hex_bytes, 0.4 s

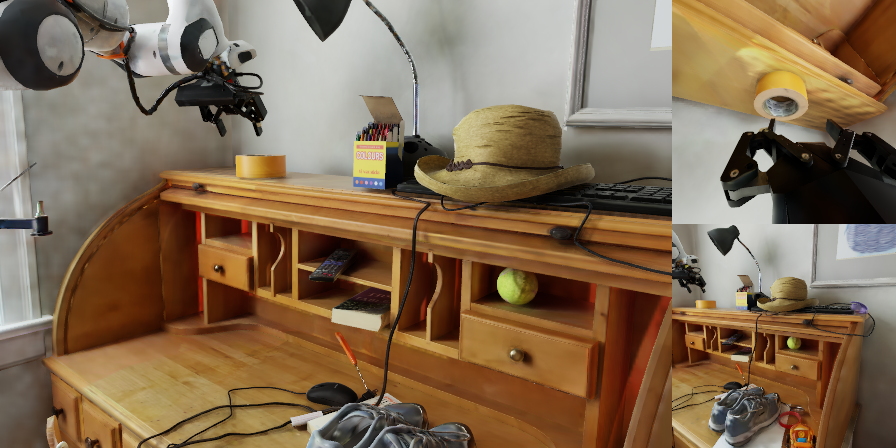R -218 11 1288, 20 80 57, -95 2 31, 89. Camera 528, 0 17 99, 100 0 0

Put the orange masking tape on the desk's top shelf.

80A7FC7C17EA8007FD008
